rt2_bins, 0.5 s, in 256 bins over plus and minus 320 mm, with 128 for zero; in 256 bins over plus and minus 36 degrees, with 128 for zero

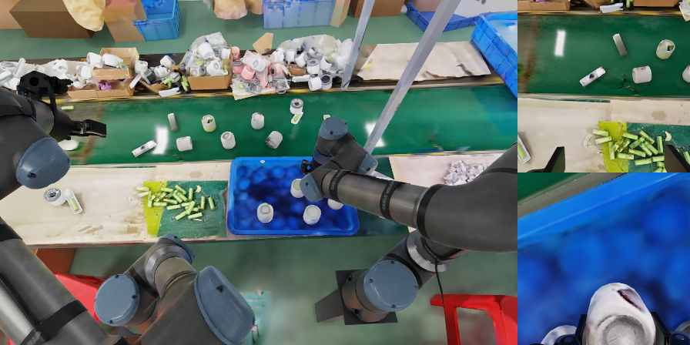R 407 -250 53, 0 0 -100, -39 -92 0, 57. L 370 413 426, 48 1 -88, 2 -100 0, 88. Camera -98 -22 975, 51 -1 -86, -5 -100 -2

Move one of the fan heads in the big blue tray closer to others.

0 128 128 128 128 128 128 142 128 128 128 128 128 128 0
